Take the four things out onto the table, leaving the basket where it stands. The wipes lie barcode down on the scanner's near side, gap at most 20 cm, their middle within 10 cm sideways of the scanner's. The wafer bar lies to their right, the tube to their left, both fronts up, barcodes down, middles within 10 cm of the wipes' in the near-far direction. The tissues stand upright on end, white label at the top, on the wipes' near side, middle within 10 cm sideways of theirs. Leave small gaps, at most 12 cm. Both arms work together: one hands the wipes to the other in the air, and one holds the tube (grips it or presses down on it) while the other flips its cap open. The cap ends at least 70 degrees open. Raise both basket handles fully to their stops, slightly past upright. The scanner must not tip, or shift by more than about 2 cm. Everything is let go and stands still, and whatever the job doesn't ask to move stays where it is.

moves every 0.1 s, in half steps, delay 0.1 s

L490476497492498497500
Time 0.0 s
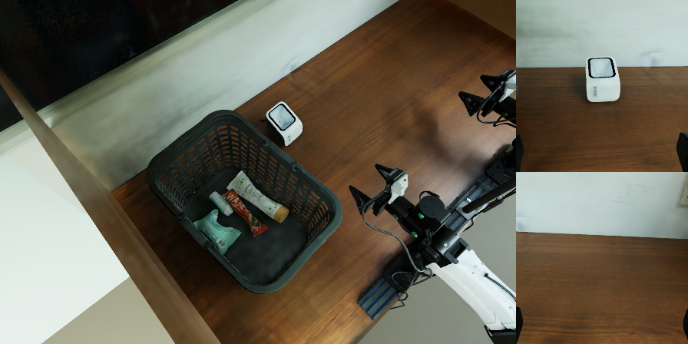C563 R669709436440511579579495560100 L573708354439509579579499562101

L476452494486496492500
L458410492480494490500
L451374495479496491500
L444366500477502490500
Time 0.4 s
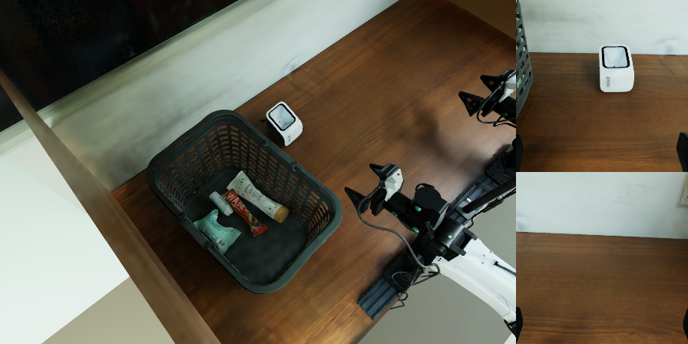C563 R669709436440511579579495560100 L569706353436521573575499566101

L442366503479504491500
L439378503481508492500
L439386503481508495500
L439400501485510496500
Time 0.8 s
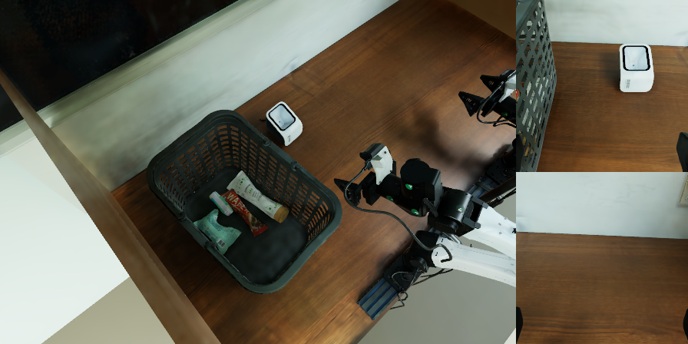C563 R669709436440511579579495560100 L556686350436543564571500570101

L440410499487510497500
L439424493488510499500
L438434492490510500500
L436444488491508498500
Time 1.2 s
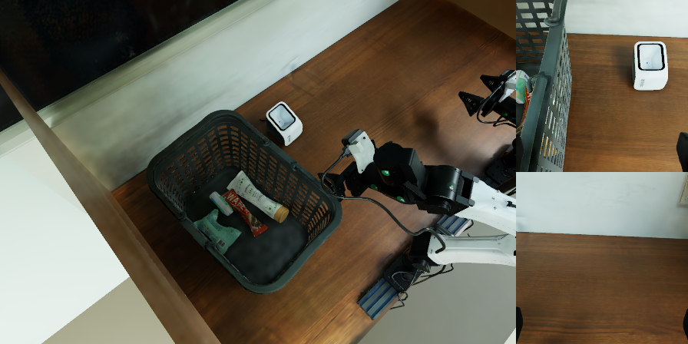C563 R669709436440511579579495560100 L544677348441555559571501570101

L435444485491510498500
L432448483494510498500
L429452483494510498500
L431458482494510498500
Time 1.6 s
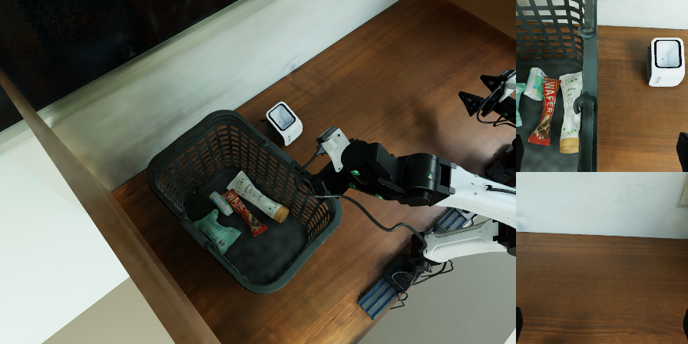C563 R669709436440511579579495560100 L533672344446563555571500570101

L431458482494510498500
L428462479494508501500
L429464480496508502500
L451472488498508503500
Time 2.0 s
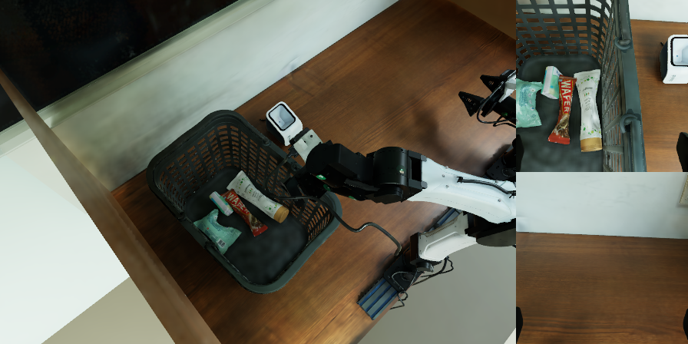C563 R669709436440511579579495560100 L521669339450570552571499570101

L457474490499508504500
L462474491500508503500
L459474488500506503500
L465480490
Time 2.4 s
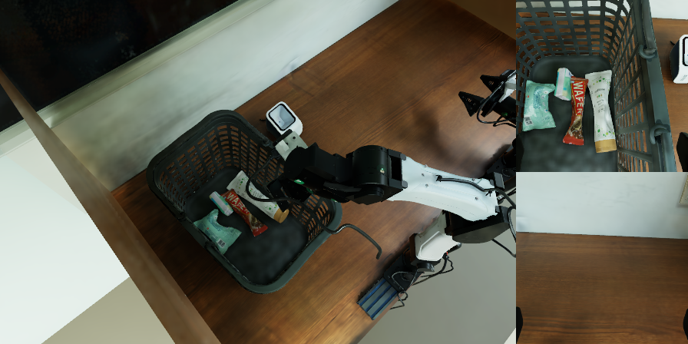C563 R669709436440511579579495560100 L514667337452572550572499569101

L471482492500506503500
L476482494
L478482496502504504500
L480486497
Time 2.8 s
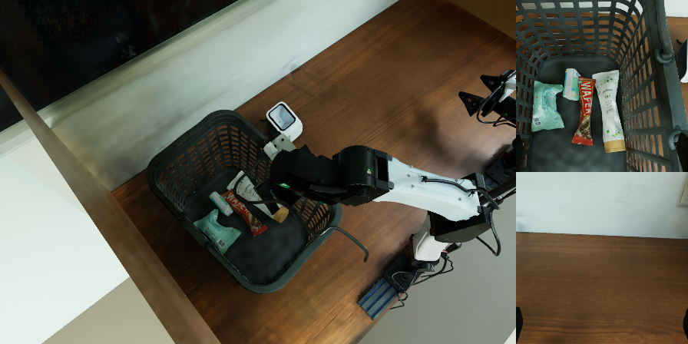C563 R669709436440511579579495560100 L509666335454574549572499569101

L480486497
L481488495502504501500
L482488497
L486488499503504502500
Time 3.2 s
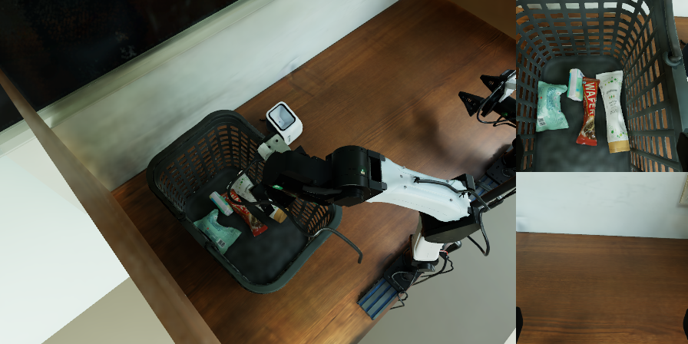C563 R669709436440511579579495560100 L506666333454575549572499569101

L492490501505504504500
L496490502505504504500
L496490502505504504500
L496490502505504504500
L496490502505504504500
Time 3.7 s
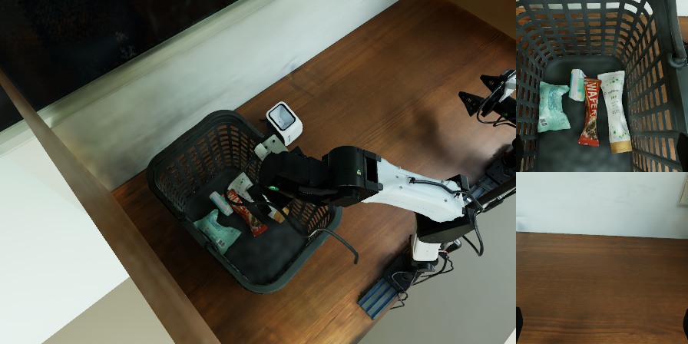C563 R669709436440511579579495560100 L505666333455575549572499569101

L498490503
L498492503
L499496502
hold
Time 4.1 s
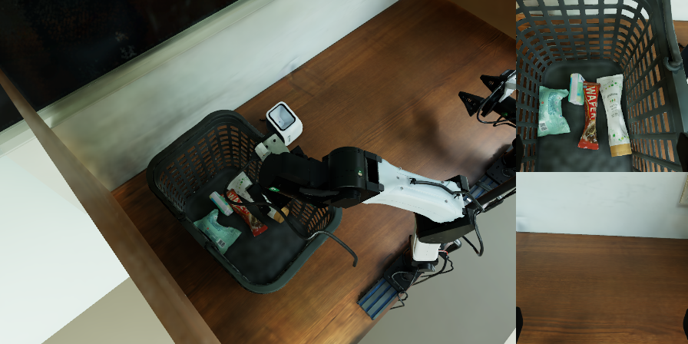C563 R669709436440511579579495560100 L505665333454573551573499568101

hold
hold
L492526501496500495493
L484548501495502491493
L479574501493502487490
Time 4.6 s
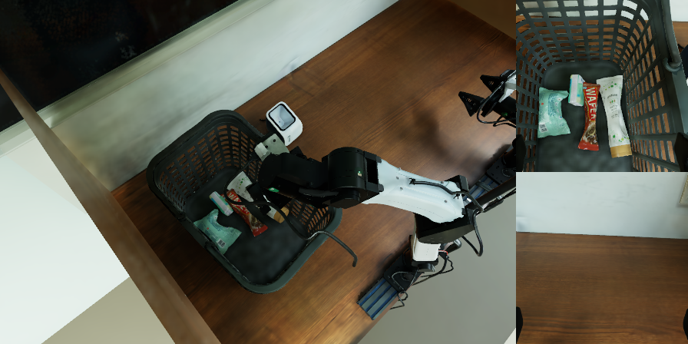C563 R669709436440511579579495560100 L504665334454573551574499567096

L482592501491502483493
L484600501489502479489
L484598501488502480492
L483596499488502483489
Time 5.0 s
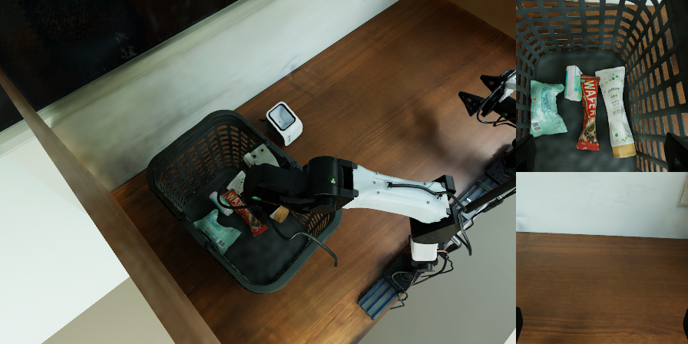C563 R669709436440511579579495560100 L501676334460577550575495566082

L486598499488502483493
L488598499486502482490
L489598501486502482492
L490598503487502485489
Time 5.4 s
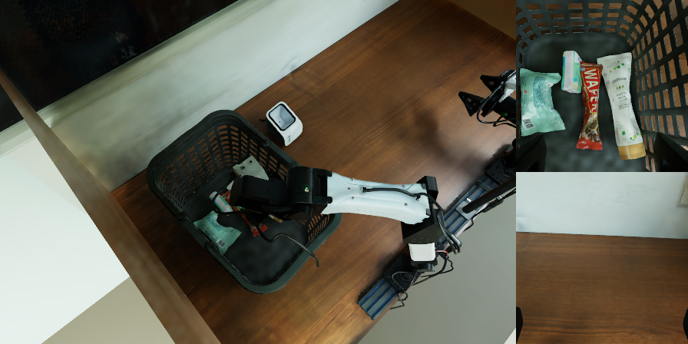C563 R669709436440511579579495560100 L498688333466581548575492566070

L492600504487502485493
L495600504488504483490
L496600505488504483492
L496602505488504483492
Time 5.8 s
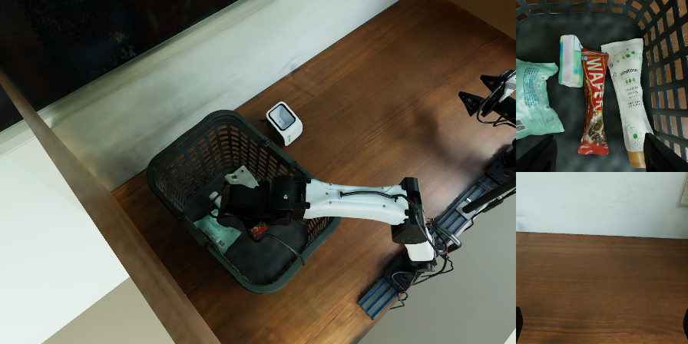C563 R669709436440511579579495560100 L494701333471584546575490566056

L499598504487502485500
L505574504488502486500
L506566502489502489500
L505562504490502490500
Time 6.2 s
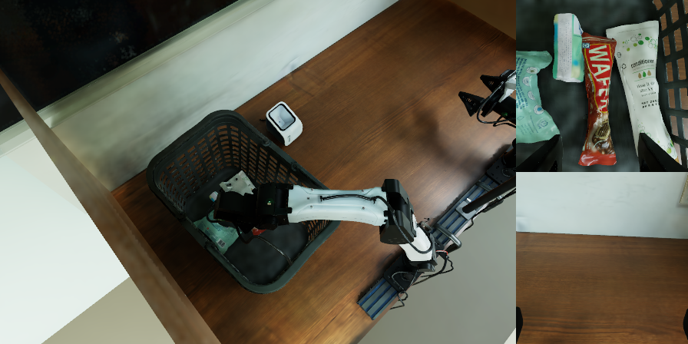C563 R669709436440511579579495560100 L492714334477587543575487565049

L505564504490502490500
L509560505491502488500
L510554503490502490500
L510546503492502491500
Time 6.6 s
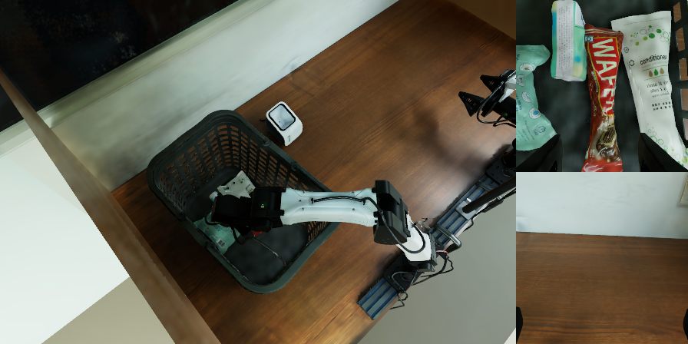C563 R669709436440511579579495560100 L491720334480588542575486565049

L509544505492502491500
L511546506492502491500
L509544505491502493500
L509540505491502493500
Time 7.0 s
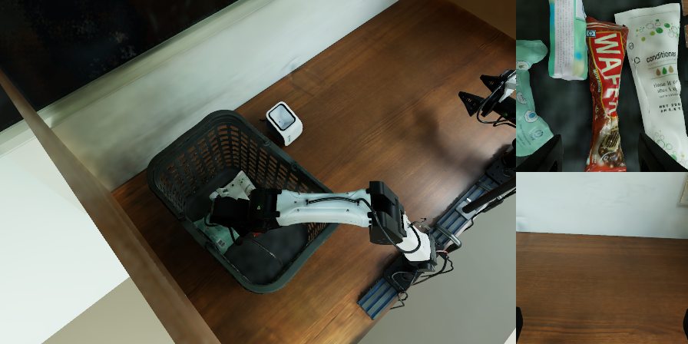C563 R669709436440511579579495560100 L491723334481589542574485565049

L512540504492502491500
L513536503493502492500
L512528504494502495500
L512522504494502495500
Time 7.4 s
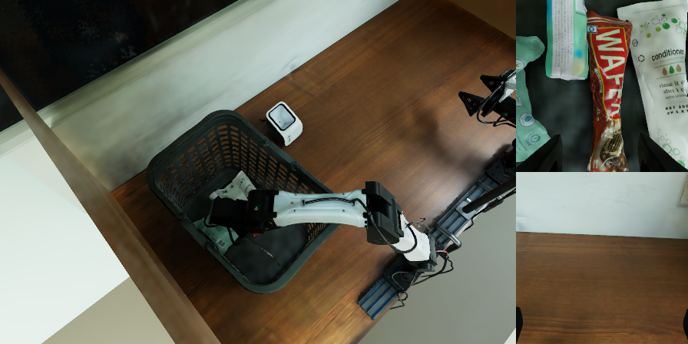C563 R669709436440511579579495560100 L490726334483590541574485565049

L513522503494502495500
L513522503494502495500
L515522504492502494500
L512516501494502495500
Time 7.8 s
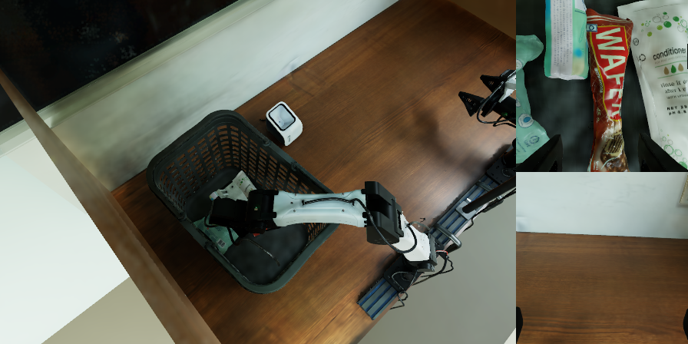C563 R669709436440511579579495560100 L491727334483590540575485565049

L507510501
L507510498
L504506498
L503504500
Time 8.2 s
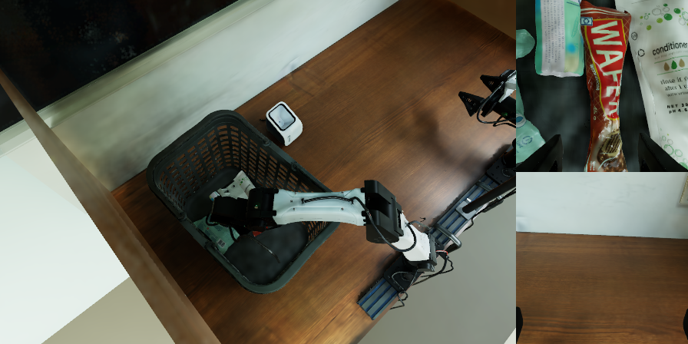C563 R669709436440511579579495560100 L491729334484591538575486565049

hold
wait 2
L501518508
L501538516502504501500
L502536514
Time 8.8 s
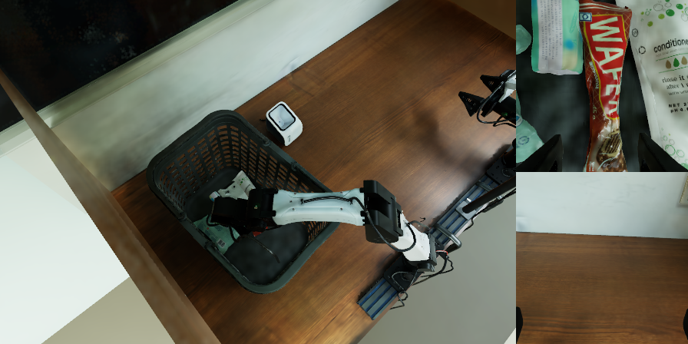C563 R669709436440511579579495560100 L492730334485591538575486564049

L501534516
L496530515
L493528515
L497528513
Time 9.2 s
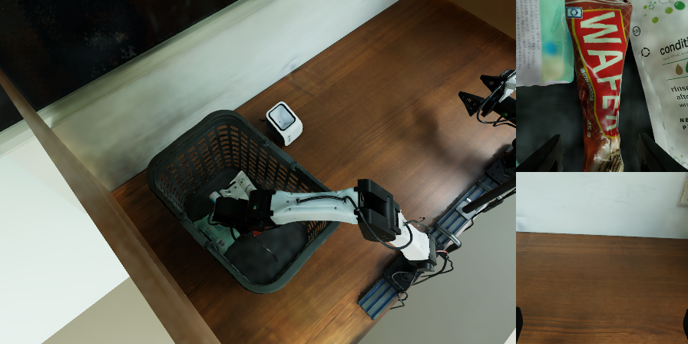C563 R669709436440511579579495560100 L492736337485591539577486563049

L496522512
L495518509
L494514508
L495516506
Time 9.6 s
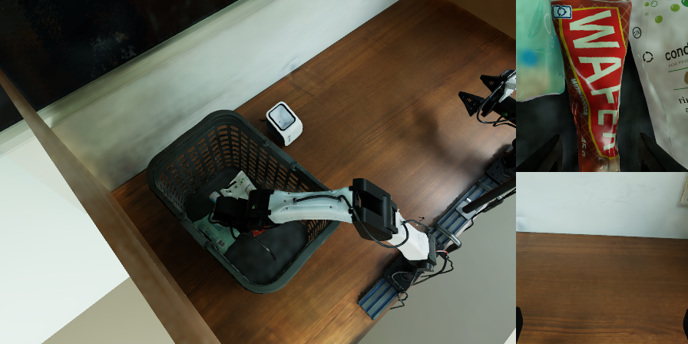C563 R669709436440511579579495560100 L492740339486591539577486562049

L495516506
L495516506
L496510505
L498506503
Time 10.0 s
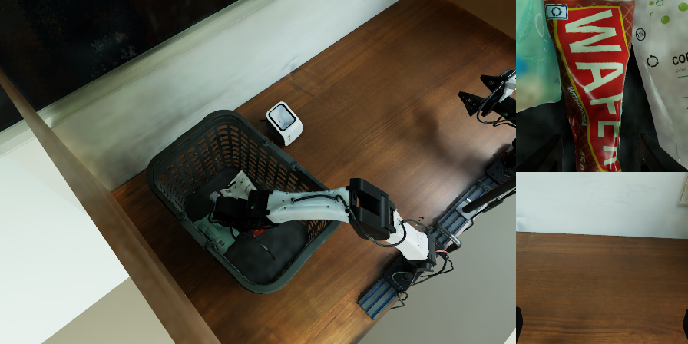C563 R669709436440511579579495560100 L491742339486591539577486562049

L496502502
L496502502
L496502502
L496502502
hold
